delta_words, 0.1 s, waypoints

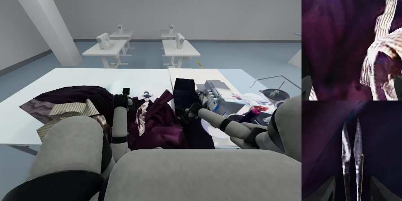R 270 664 450, -5 96 28, 67 -18 72, 37. L -153 507 453, -1 80 59, 100 0 2, 89. Base. Camera 706, 0 70 71, 100 0 0

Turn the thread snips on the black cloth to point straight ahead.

R right 2 down 1 near 1 tipaway 0 open 1 L left 1 tipaway 1 open 1 B500499500
